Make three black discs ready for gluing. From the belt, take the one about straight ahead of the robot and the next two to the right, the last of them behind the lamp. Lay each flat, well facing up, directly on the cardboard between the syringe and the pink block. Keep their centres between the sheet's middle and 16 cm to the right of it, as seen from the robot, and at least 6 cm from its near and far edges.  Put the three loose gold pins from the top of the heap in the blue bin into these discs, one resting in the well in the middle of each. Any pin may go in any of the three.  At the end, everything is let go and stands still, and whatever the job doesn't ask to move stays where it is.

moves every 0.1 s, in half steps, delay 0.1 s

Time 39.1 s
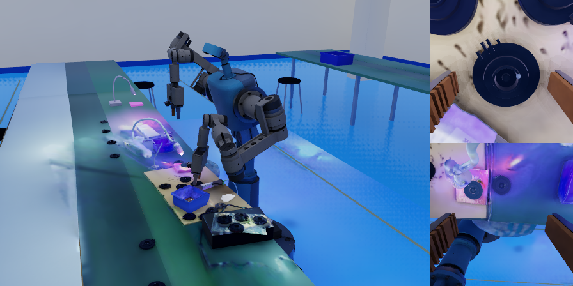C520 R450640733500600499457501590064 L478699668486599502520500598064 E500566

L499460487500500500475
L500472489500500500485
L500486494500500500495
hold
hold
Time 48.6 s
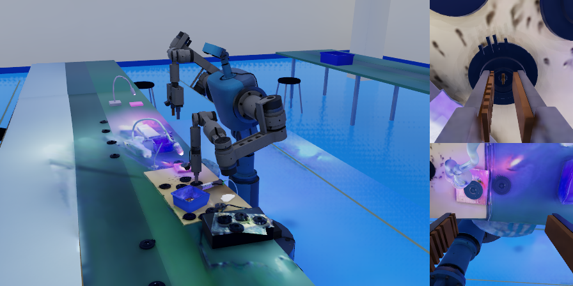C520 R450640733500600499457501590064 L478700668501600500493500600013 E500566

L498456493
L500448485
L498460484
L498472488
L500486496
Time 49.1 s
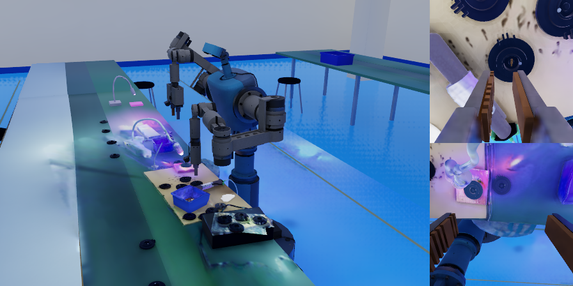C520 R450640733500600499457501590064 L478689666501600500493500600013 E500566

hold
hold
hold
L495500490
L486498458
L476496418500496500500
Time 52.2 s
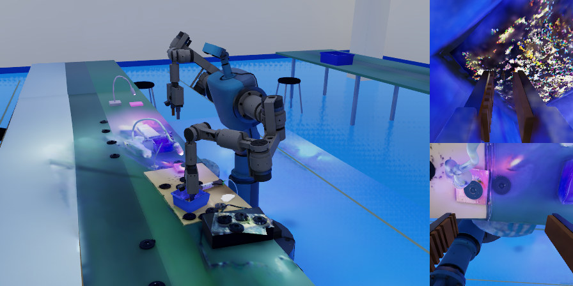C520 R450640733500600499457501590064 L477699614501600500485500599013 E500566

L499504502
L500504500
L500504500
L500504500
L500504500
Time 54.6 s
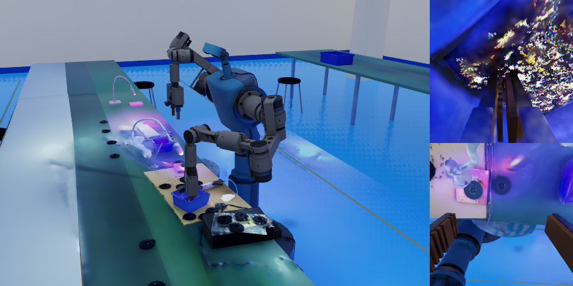C520 R450640733500600499457501590064 L476701614501600500485500599002 E500566

hold
L500492500
L500484500
L499466504
L499452508
L495440517
L494432526
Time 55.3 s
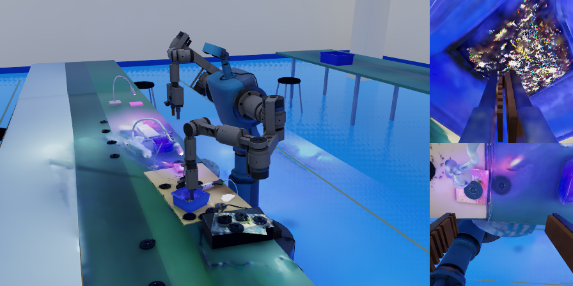C520 R450640733500600499457501590064 L476694615501600500485500599002 E500566

L496448522
L497466514
L499482508
L499496502
hold
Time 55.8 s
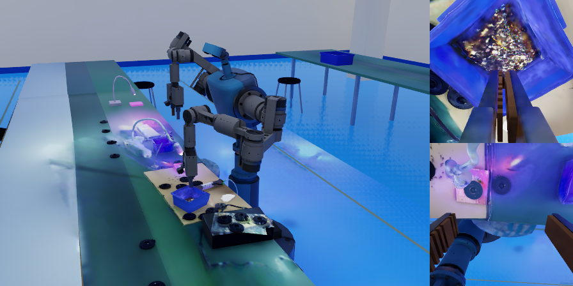C520 R450640733500600499457501590064 L476682620501600500485500599002 E500566

hold
L498502506500504500500
L490506515498512499500
L479514531498524499500
L472520549498536499500
L468524565499544497500
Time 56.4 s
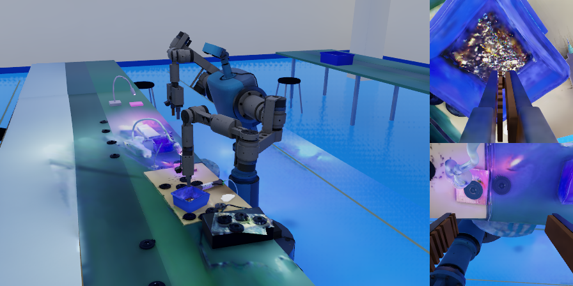C520 R450640733500600499457501590064 L472684624501600499499501600002 E500566

L466528581499550497500
L469532595498554499500
L476532611500556500500
L484532616501556498500
L491530617501556498500
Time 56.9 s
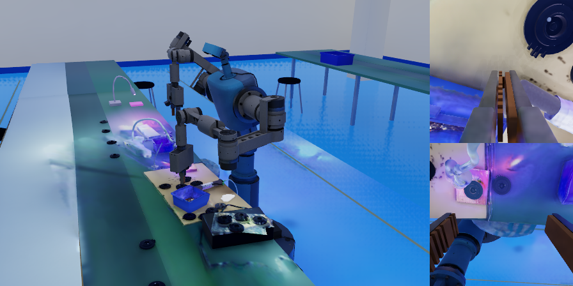C520 R450640733500600499457501590064 L465691646502600497542502591002 E500566

L498524615503552499500
L505520607504546501500
L510514590504538501500
L510510568502528501500
L505506541500516500500
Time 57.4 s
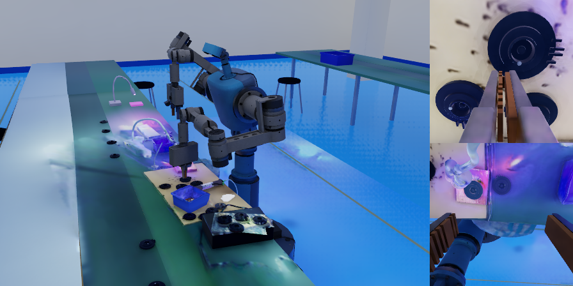C520 R450640733500600499457501590064 L464697674501600499579500562002 E500566

L502502516
hold
hold
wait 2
L498504499
L497508501
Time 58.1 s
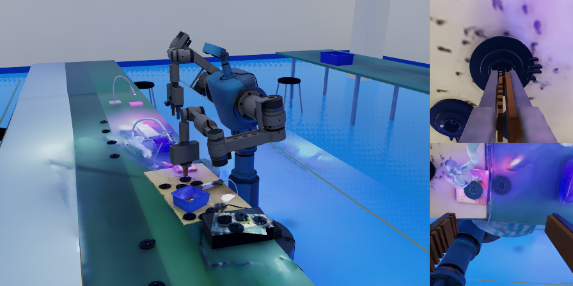C520 R450640733500600499457501590064 L464698680500600499583500556002 E500566

L497510501
L499510502
L500506500
hold
L500500500500500500511
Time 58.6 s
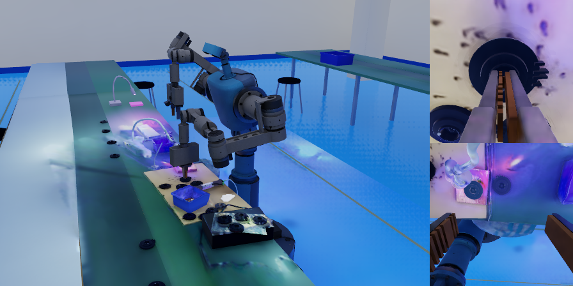C520 R450640733500600499457501590064 L464700679501600499583500556002 E500566

L500500500500500500511
hold
hold
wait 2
L500484500
L500468500
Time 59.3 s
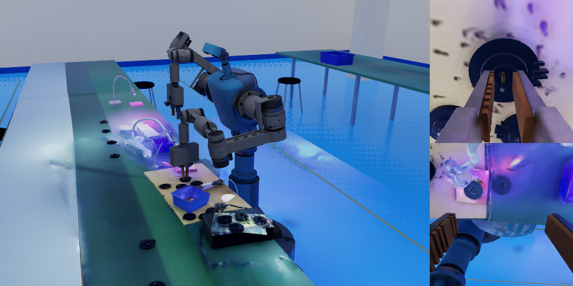C520 R450640733500600499457501590064 L464700680501600499583500556012 E500566

L500456494
L501448486
L500458485
L500472489
L500488496
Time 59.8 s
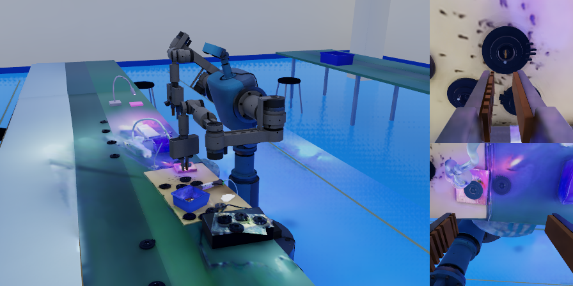C520 R450640733500600499457501590064 L464689677501600499583500556012 E500566

L501498498
hold
hold
hold
L497500492
L495498470500496500500
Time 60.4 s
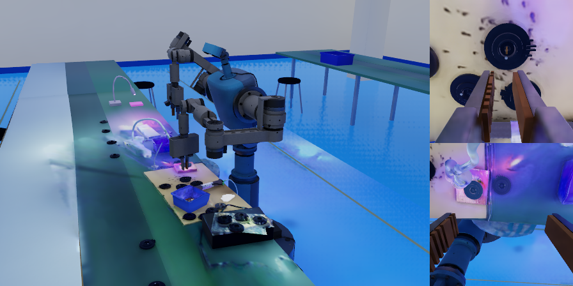C520 R450640733500600499457501590064 L464688677501600499583500556012 E500566

L492498439500492500500
L489496412500490500500
L494496395500488500500
L500496384500484500500
L509494379500484500500
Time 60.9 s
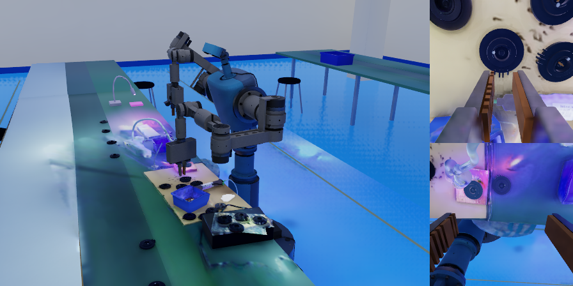C520 R450640733500600499457501590064 L463687659501600499579500562012 E500566

L519494381500484500500
L526496390500484500500
L530496407500486500500
L530498424500488500500
L524498443500492500500
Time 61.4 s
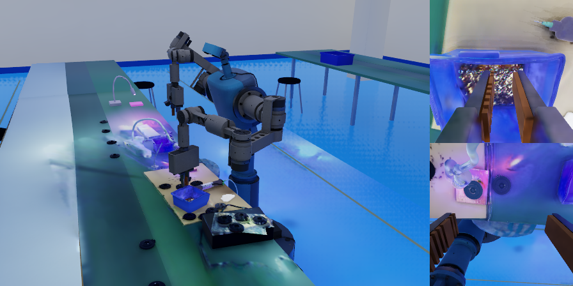C520 R450640733500600499457501590064 L469686627501600499569500573012 E500566

L515498467
L506500490
hold
hold
hold
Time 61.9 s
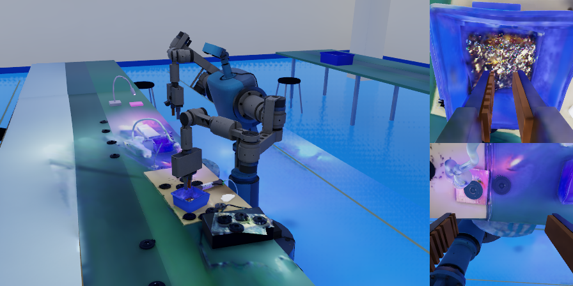C520 R450640733500600499457501590064 L472685621501600499567500575012 E500566

hold
L498528499500498500500
L499578502
L503586503
L504542501
L502510501
hold
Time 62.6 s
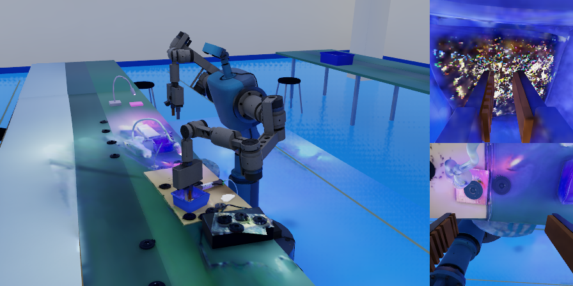C520 R450640733500600499457501590064 L472699621501600499566500575012 E500566

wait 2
L499502502
L499504502
L497504501
L497504501
L497504501
L497504501
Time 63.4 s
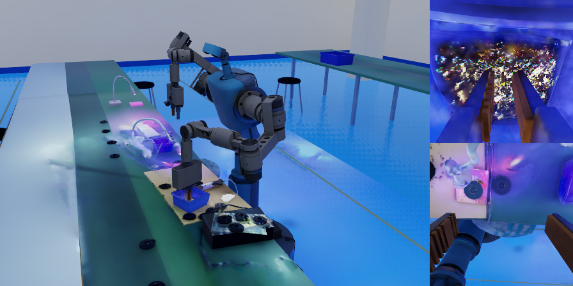C520 R450640733500600499457501590064 L472699622501600499566500575012 E500566

hold
L500504500
L500506500
L500504500
L500504500
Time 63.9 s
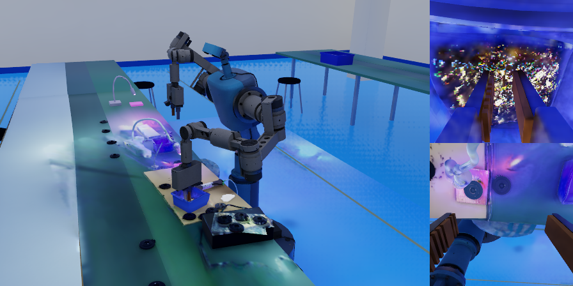C520 R450640733500600499457501590064 L471700622501600499566500575012 E500566

L500506500
L500504500
L500504500
L500504500
L502504501
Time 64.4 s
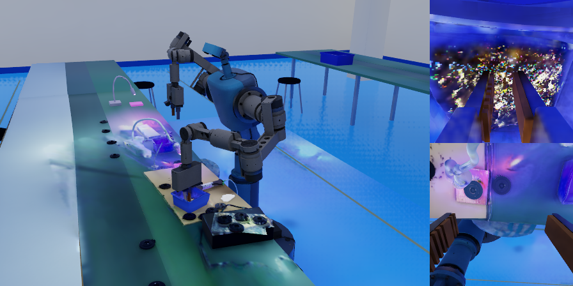C520 R450640733500600499457501590064 L471701622501600499566500575012 E500566

L502504501
L500504500
L500500500
L500500500
L500500500
L500496500
hold
L502500501500500500493
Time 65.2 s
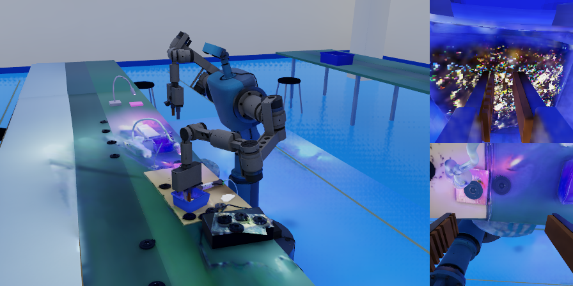C520 R450640733500600499457501590064 L471701622501600499566500575012 E500566

L500502500500500500493
hold
hold
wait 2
L500492500
L500484500
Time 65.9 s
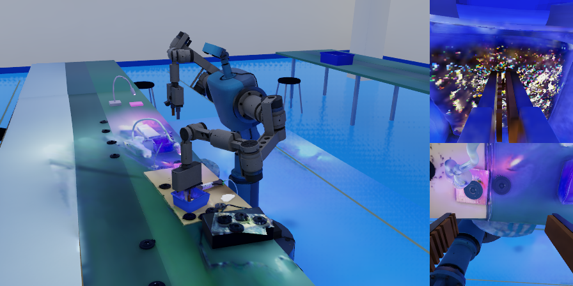C520 R450640733500600499457501590064 L471701622501600499566500575002 E500566

L499466504
L499452508
L495440517
L492432525
L494448521
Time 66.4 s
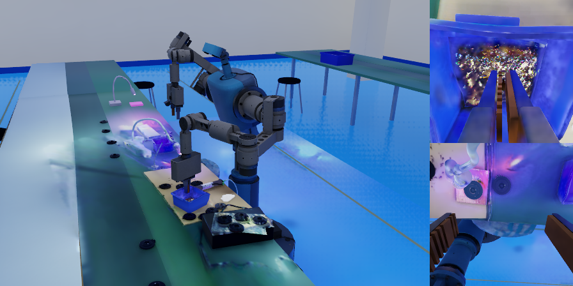C520 R450640733500600499457501590064 L471691623501600499566500575002 E500566

L496466516
L499482508
L499496502
hold
hold
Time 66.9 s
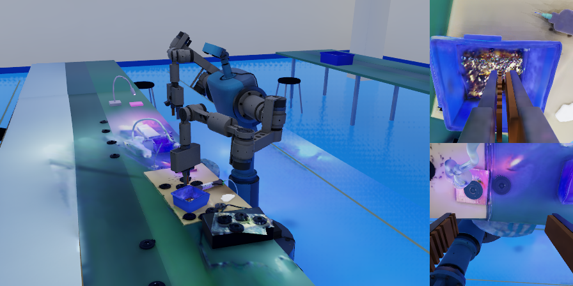C520 R450640733500600499457501590064 L470683627501600499566500575002 E500566

L497504507
L488516525498508499500
L476530551498516499500
L473542575500518500500
L474548593501520498500
L481546602501522498500
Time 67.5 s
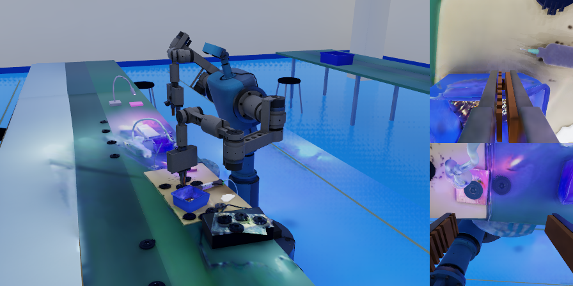C520 R450640733500600499457501590064 L465690639501600498574501568002 E500566

L488540603502522501500
L494532586502518501500
L498518553502510501500
L501506520
L500502504
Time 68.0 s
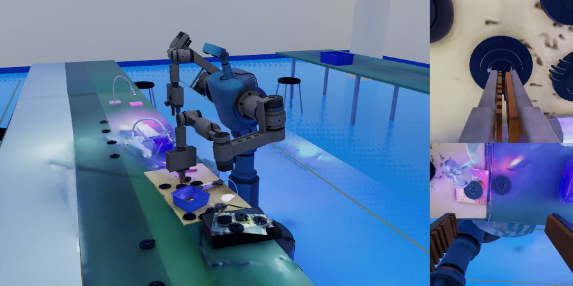C520 R450640733500600499457501590064 L462697660500600499583500556002 E500566

hold
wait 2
L496506500
L492510503
L497512503
L500512500
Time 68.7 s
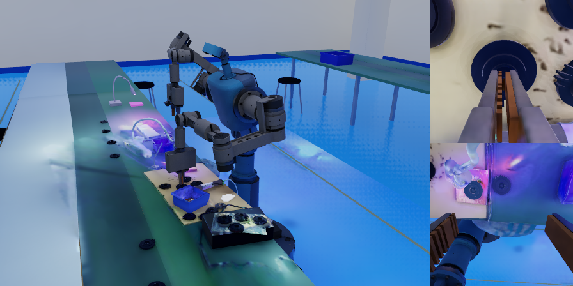C520 R450640733500600499457501590064 L461699660500600499583500556002 E500566

L500506500
hold
L499500502500500500510
L500500500500500500510
hold
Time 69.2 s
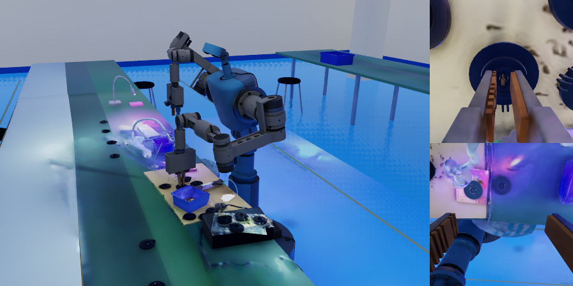C520 R450640733500600499457501590064 L461700660500600499583500556009 E500566

hold
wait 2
L500480500
L500460500
L501434492500500500540
L504414484500500500540
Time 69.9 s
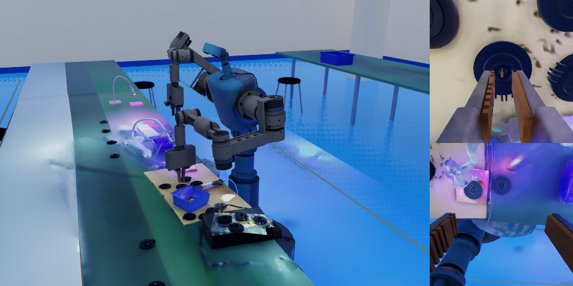C520 R450640733500600499457501590064 L461694660500600500583500556025 E500566

L505414481500500500529
L505418481500500500515
L503440486
L501462492
L501482496
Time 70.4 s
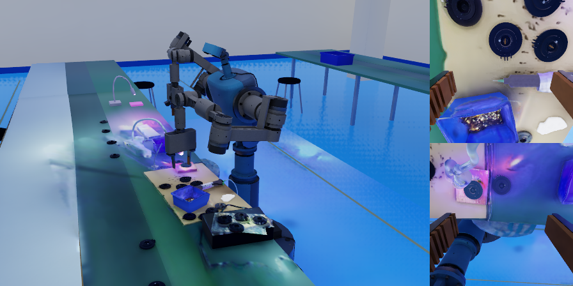C520 R450640733500600499457501590064 L462674656500600500583500556067 E500566

L501496498
hold
hold
hold
hold
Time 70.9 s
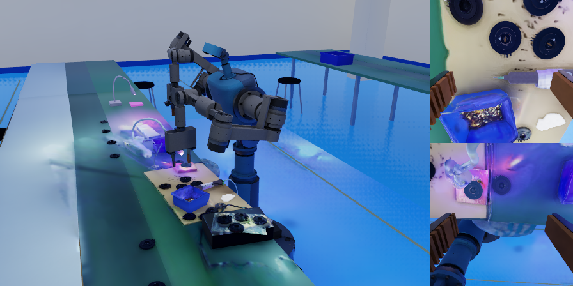C520 R450640733500600499457501590064 L463673656500600500583500556067 E500566

hold
hold
hold
hold
hold
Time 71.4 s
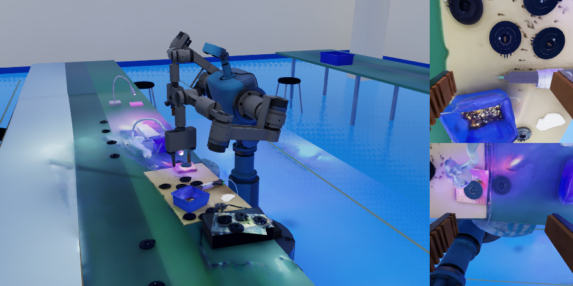C520 R450640733500600499457501590064 L463673656500600500583500556067 E500566

hold
hold
hold
hold
hold
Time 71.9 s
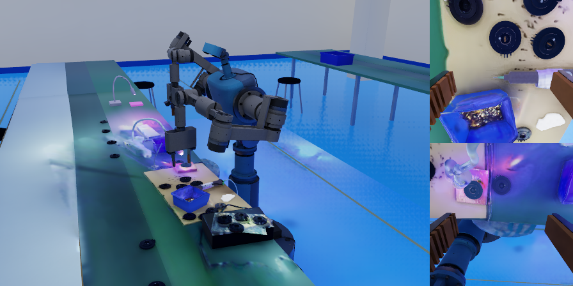C520 R450640733500600499457501590064 L463673656500600500583500556067 E500566

done
